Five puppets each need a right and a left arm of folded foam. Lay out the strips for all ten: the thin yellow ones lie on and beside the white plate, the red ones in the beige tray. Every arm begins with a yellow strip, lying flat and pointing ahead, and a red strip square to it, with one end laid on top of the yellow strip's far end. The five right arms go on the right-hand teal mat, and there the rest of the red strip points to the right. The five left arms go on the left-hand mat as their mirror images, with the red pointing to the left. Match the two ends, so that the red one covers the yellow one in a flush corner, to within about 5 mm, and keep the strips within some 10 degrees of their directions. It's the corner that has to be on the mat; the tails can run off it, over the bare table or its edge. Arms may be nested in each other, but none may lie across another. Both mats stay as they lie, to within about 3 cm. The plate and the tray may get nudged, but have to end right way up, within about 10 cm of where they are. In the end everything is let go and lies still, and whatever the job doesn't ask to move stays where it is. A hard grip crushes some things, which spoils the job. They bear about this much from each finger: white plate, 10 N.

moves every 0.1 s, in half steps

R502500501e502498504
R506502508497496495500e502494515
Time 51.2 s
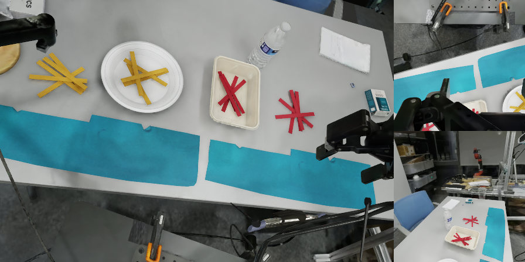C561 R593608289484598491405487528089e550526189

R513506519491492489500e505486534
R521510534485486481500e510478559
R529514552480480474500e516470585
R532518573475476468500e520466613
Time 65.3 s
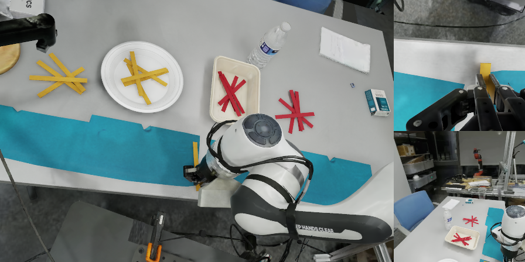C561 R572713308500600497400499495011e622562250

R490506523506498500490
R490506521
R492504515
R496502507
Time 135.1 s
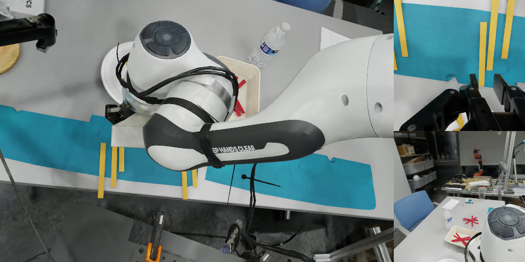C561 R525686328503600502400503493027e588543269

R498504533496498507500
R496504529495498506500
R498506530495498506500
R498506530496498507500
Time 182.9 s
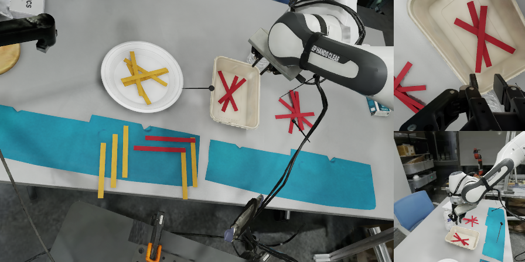C561 R607684384502600505424498565027e607565274

R505522491488508505500
R502522486488506505500
R499522483488506505500
R496522480488504505500
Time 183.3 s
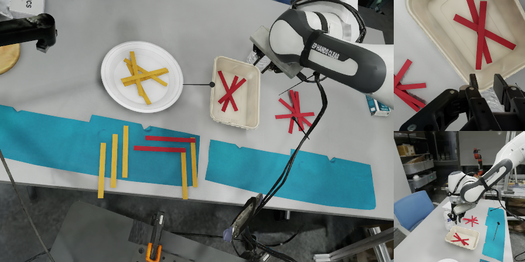C561 R608684385502600505425498566027e607566274

R494522479488504505500
R496522478488504505500
R496518483490504505500
R498514490495502503500
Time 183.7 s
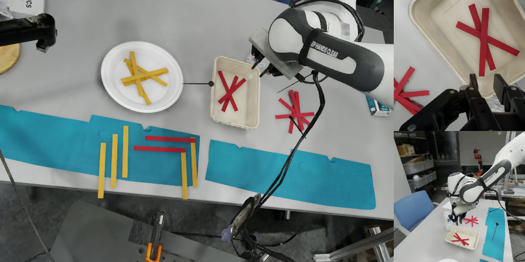C561 R608686383500600500426500568027e607567275

R501506496
hold
hold
hold
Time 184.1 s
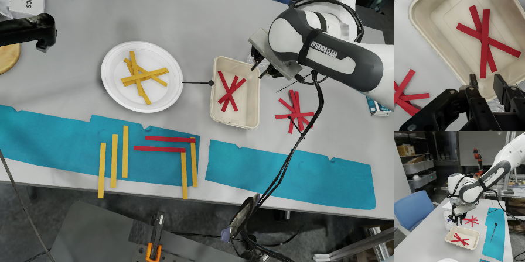C561 R608687383500600500427500568027e607568275

hold
hold
hold
hold
hold
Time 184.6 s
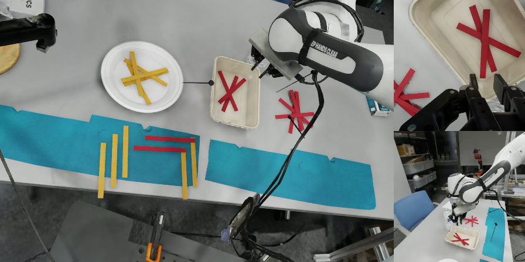C561 R608687383500600500426500568027e607568275

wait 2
R485508490
R470520479
R454536468
R442546460
R441556459
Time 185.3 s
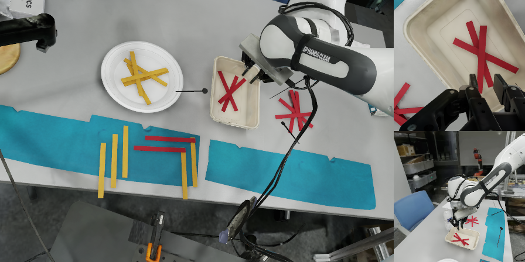C561 R601692379498600497425500567027e607568276

R445562460504502495500
R458568466505502494500
R467568474507502495500
R478556486508502497500
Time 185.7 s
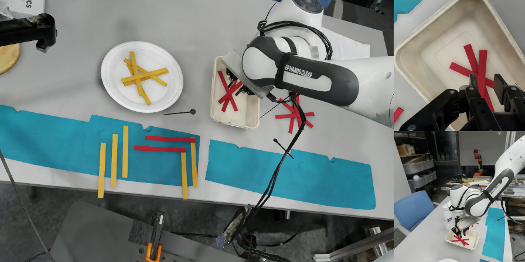C561 R595701373499600497425502566027e606569277

R486552495507502498500
R492548503507504498500
R493546508507504498500
R494542510507502498500
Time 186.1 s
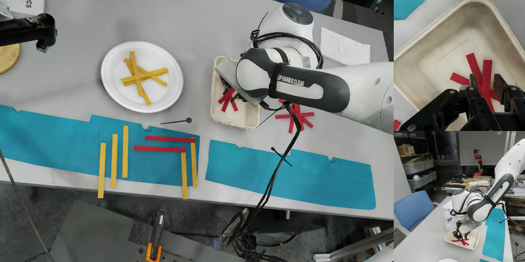C561 R594707371500600496426502567027e606571278

R494538513508502499500
R494530516508502499500
R495528517508502499500
R495528517507502498500
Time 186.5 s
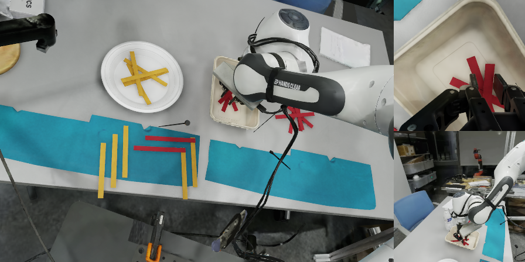C561 R594710371500600497425502566027e606573279

R495526517507502498500
R493524518508504499500
R493520518508504499500
R494518516508502499500
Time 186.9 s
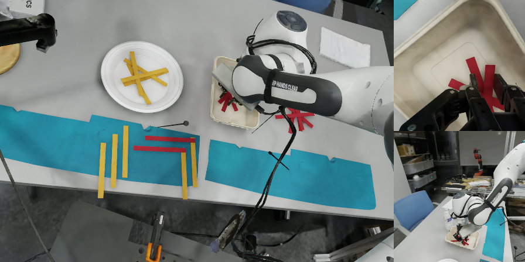C561 R594712371500600497426502567027e606575280

R495518514506502500500
R495516514506502500500
R495518514506502500500
R494516513506502500500
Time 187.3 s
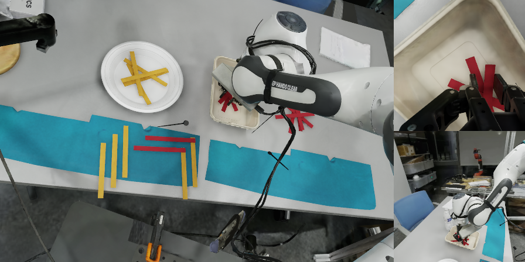C561 R594712371499600497426502567027e606575280

R494514513507502498500
R495514512507502498500
R495512512507502498500
R494512510
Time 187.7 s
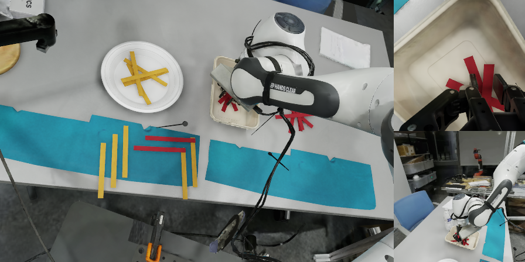C561 R594713372500600498426501567027e606576280

R496508507
R499504504
hold
hold
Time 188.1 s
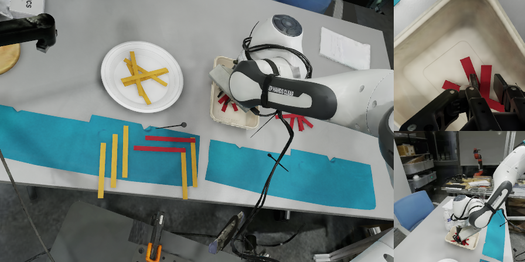C561 R593714373500600500426500568027e606577280

hold
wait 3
R500500500500500500473
R500502500500500500473
R500502500500500500476
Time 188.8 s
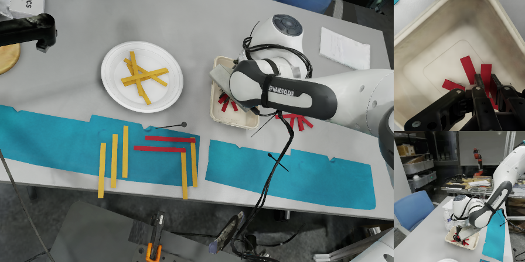C561 R593714373500600500426500568015e606577280

R500502500500500500486
R500502500500500500489
R500502500500500500489
R500502500500500500489
hold
R500480500
R500458500
R500420500
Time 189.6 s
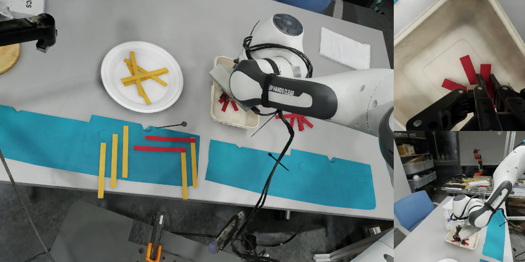C561 R593714373500600500426500568011e606577280

R498382496499498502490
R480382477496484502490
R463394457492470501490
R448428441492456501490
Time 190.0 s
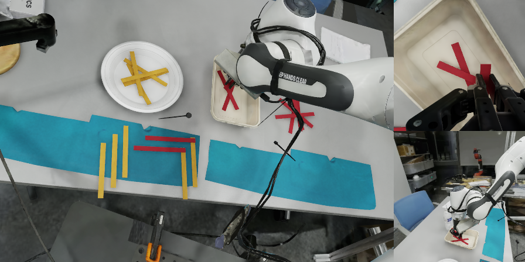C561 R591699377500600504422498562011e606569277

R439454433492450501490
R439474433492446501490
R442482436492444501490
R447484443493442499490
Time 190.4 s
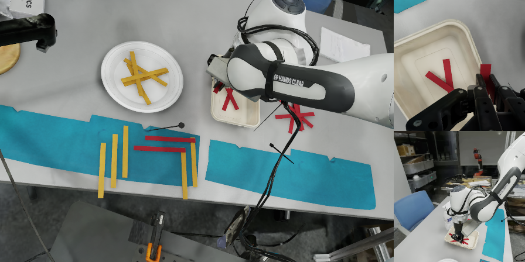C561 R580697371499600502409499541011e605564275

R448482447496442499490
R448480450497442497490
R448480450497440497490
R450480451497440497490
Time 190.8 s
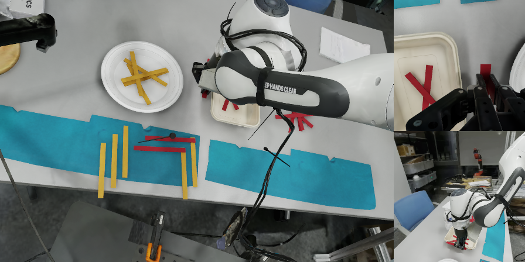C561 R571697366499600501401499514012e604563275

R450480454497440497490
R452480455498442499490
R452480455498442499490
R453480454500442497490
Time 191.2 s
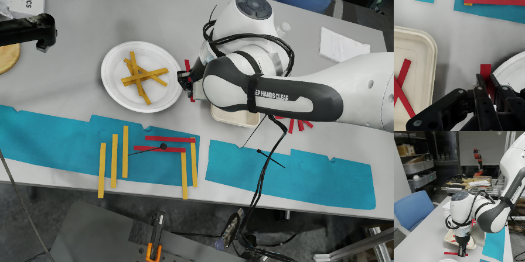C561 R561697362499600500401499486012e604562275

R452480455500440497490
R453480456500440497490
R452480458500440497490
R453480459500440497490
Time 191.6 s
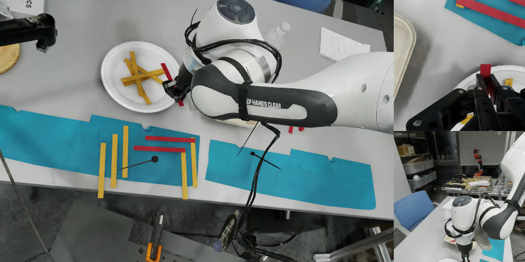C561 R553697358499600500407499462012e603562275

R453480459500442497490
R452482461498442496490
R451484462498440496490
R451484465498440496490
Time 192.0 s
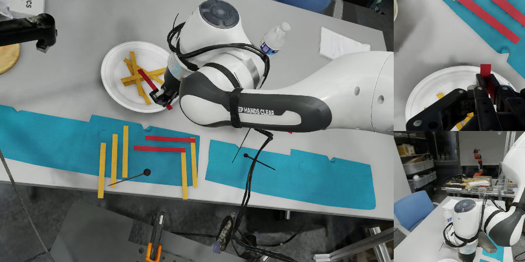C561 R543696352498600500424499435012e602561276

R451486465500440494490
R451486465500440494490
R451488465500440494490
R450490467498440496490
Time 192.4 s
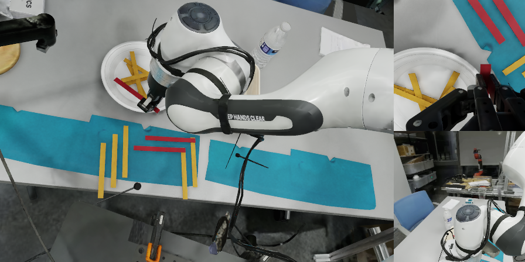C561 R534696348498600501445500417012e600561277

R450492467498442496490
R450500469498442496490
R450506469498442496490
R453518472498440496490
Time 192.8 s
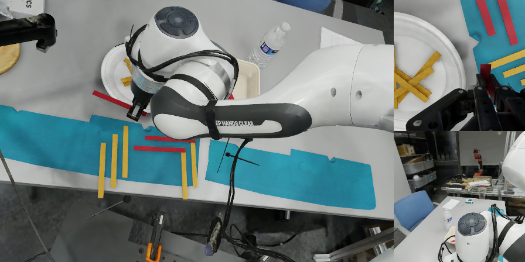C561 R526697344499600501470501405012e598562279

R457528476497440497490
R466544481497442497490
R476554485497448497490
R487548494498460499490
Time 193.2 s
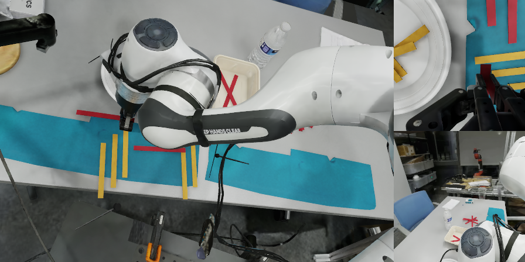C561 R520703340500600500496500400011e596567283

R493544502498474499490
R498538509500484500490
R499532510500490500490
R498528511500492500490
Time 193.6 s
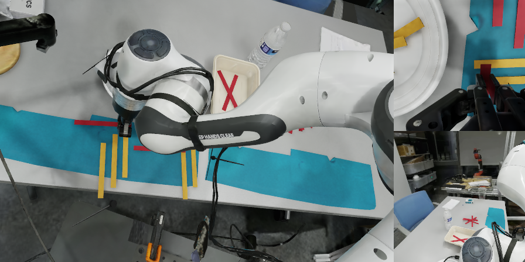C561 R520709339500600500503500400011e596571286

R496522510500492500490
R496514510500494500490
R496512510
R496512510
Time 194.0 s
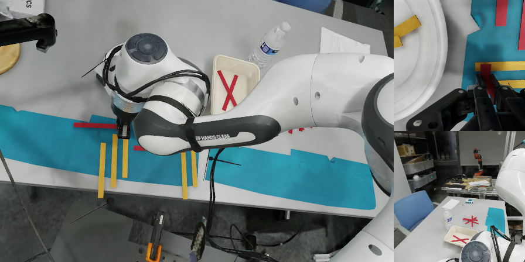C561 R520713339501600499504499400011e595574287

R499514510
R498512509
R498508509
R496502510
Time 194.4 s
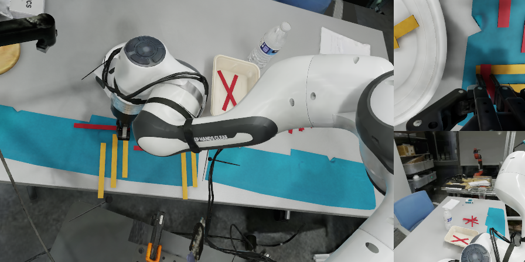C561 R520715339501600499504499400011e595576288

R496498510
R496496510
R496496510
R498496509
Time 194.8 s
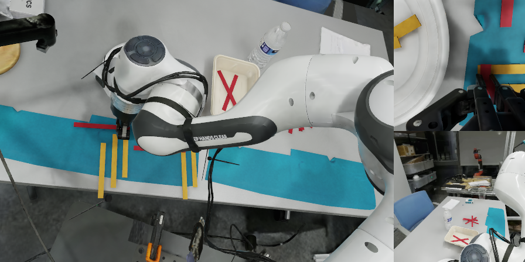C561 R520715340501600499504499400011e595576288

R498496506
R497496503
hold
hold
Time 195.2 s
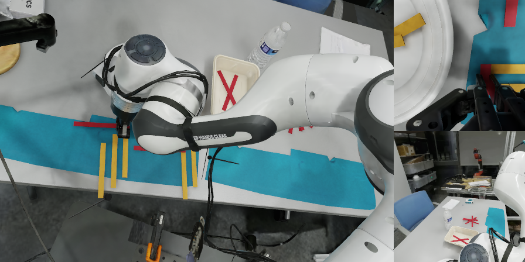C561 R519715340501600500505500400011e595576288

hold
hold
R498498499500500500514
R500498497500500500510
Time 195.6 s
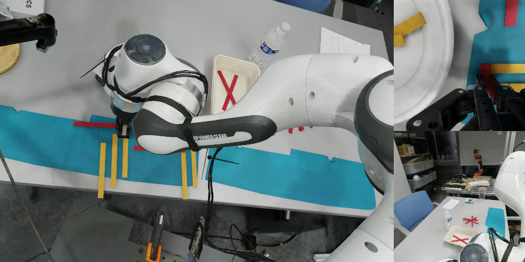C561 R519715340500600500506500400015e595576288

R500498497500500500510
hold
R501478498
R503456497
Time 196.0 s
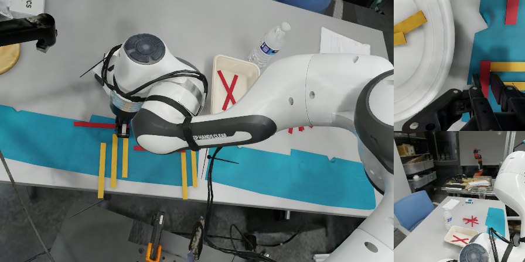C561 R518714341500600500506500400021e595575288

R508414499500512500500
R520378496498524499500
R550364504497536495506
R576364508498544490506
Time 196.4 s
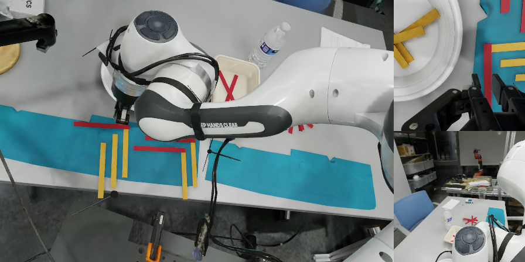C561 R516701344495600501498500400022e597570284

R596396515496546489505
R603426516496544489500
R578460505495532490500
R574480506495530493500
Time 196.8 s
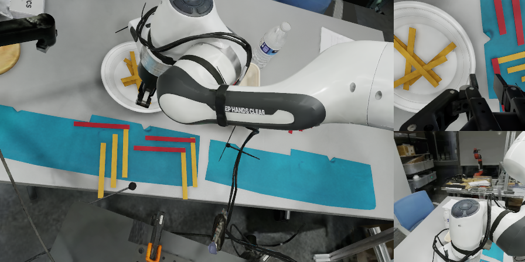C561 R529688350497600502477501403027e601560276

R573488511495532493500
R581492523495536493500
R593492533495538493500
R596494539495538493500
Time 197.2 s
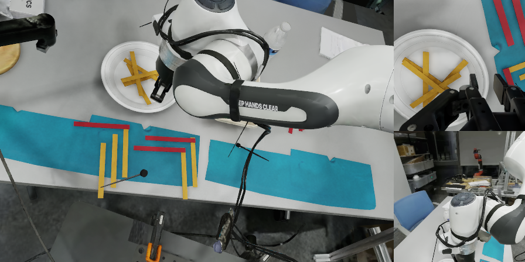C561 R539687354497600502463501407027e604560273

R598496540494540495500
R595496540494540495500
R592498538494540495500
R589500538495538496500
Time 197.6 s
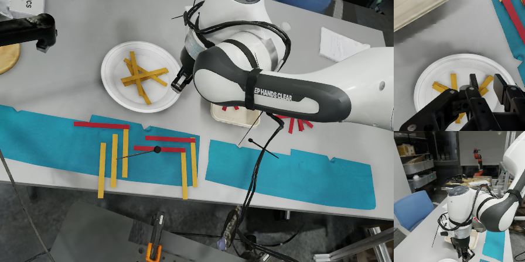C561 R553686362499600502447501415027e605560272

R586500538494538498500
R586502538494540498500
R586504538493540499500
R585506540493540499500
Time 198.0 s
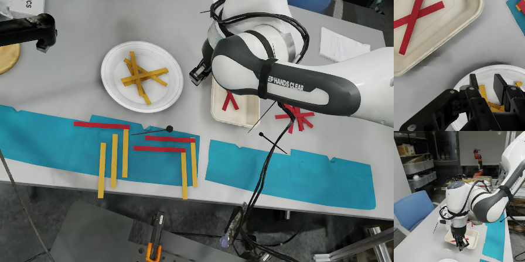C561 R565686369500600503434502425027e607562272

R582506540492540501500
R582508540493540502500
R581508541493540502500
R581510541494540500500
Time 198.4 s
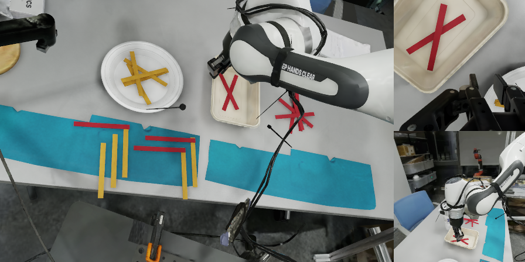C561 R578685376500600503422502438027e608565272

R581510541493540499500
R575510539492538501500
R566510537492534501500
R553510530492530501500
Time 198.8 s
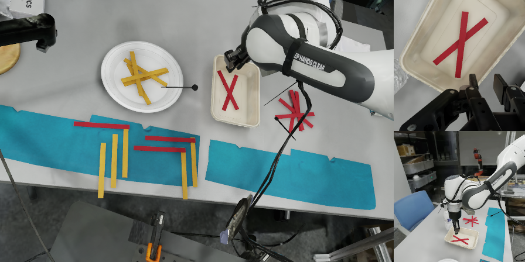C561 R589685382499600503413501451027e609569274

R543510524493524499500
R535510517493520499500
R529508512493516499500
R526508510492514501500
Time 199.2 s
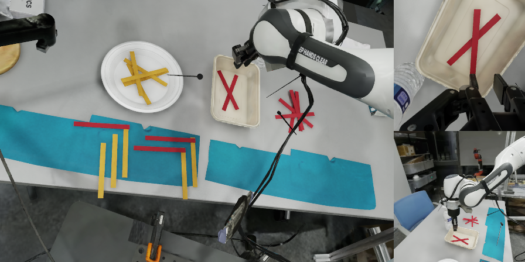C561 R595686386500600504410501457027e609571275

R523508507490512499500
R517508502490510499500
R516510500493508499500
R516508500493508499500
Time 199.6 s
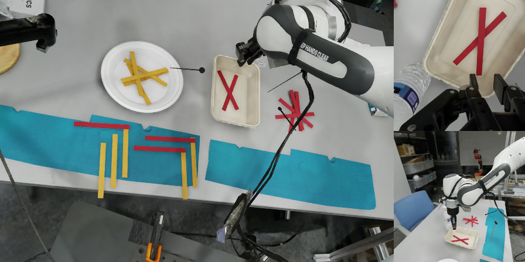C561 R597686388500600503408501460027e609573276

R518508500493506499500
R517508499492506501500
R512508495492504501500
R507508492492504501500
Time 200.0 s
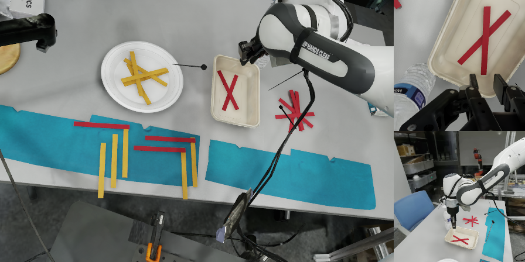C561 R599686389500600504408501461027e609574276

R504508490490502499500
R502508489490502499500
R504508490492502501500
R502506494494502500500
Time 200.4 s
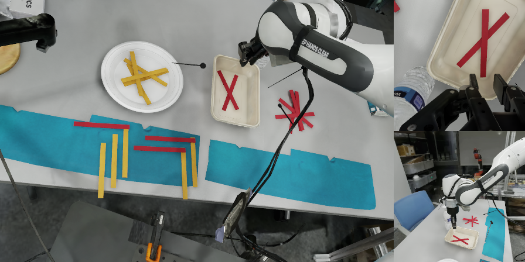C561 R599686388500600501407500462027e609574277

R503504497
R503504497
hold
hold
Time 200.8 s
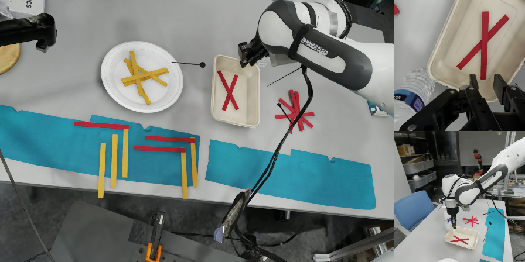C561 R600687388500600500407499463027e608574277

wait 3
R500510484
R501522472
R502542452500498500500
R503554439
R504562437506496500500
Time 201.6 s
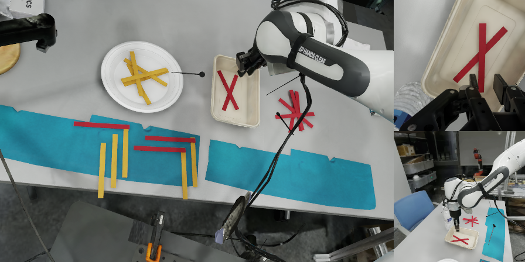C561 R600693382499600497408498462027e610575277

R503566439507496498500
R501570450507498498500
R495568464508500499500
R493554478508500499500
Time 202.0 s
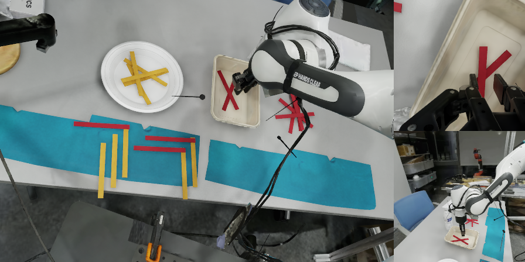C561 R601704374500600496408499460027e612577275

R491546489507502501500
R491538498507502501500
R493532505508502499500
R495528509508502499500
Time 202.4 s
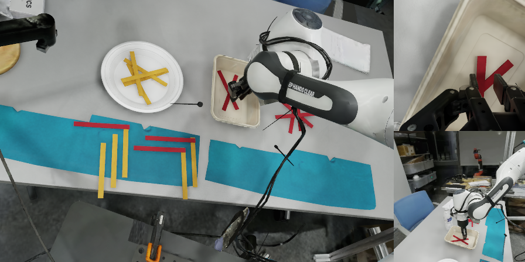C561 R601709372499600496409497459027e613580275

R495526512510502498500
R497520513508502497500
R495518514508504497500
R495516514507504498500
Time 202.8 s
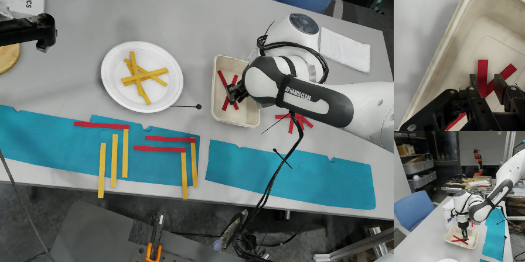C561 R601712372499600496409498459027e614581275

R495512514507502498500
R495510514508502499500
R495510514507502498500
R497508513508502497500
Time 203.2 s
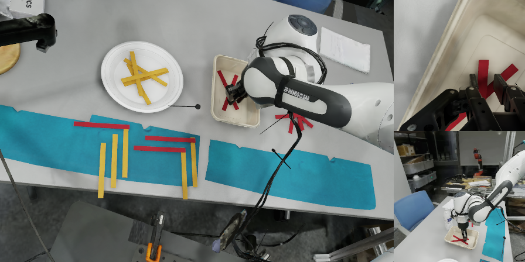C561 R601714372499600496408497460027e614582276

R497508513508502497500
R497508513508502497500
R497508513508502499500
R495508514508502499500
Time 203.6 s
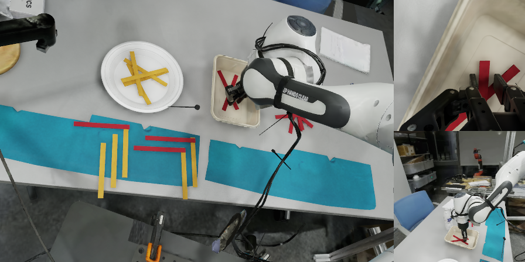C561 R601714372499600496409498460027e613583276

R494506513508502499500
R494504513507502498500
R495504512507502498500
R495504512507502498500
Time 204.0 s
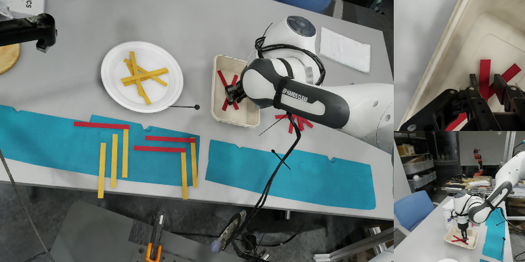C561 R601715373499600497408498460027e613583276

R495504509507502498500
R496504505
R496502502
R497502497
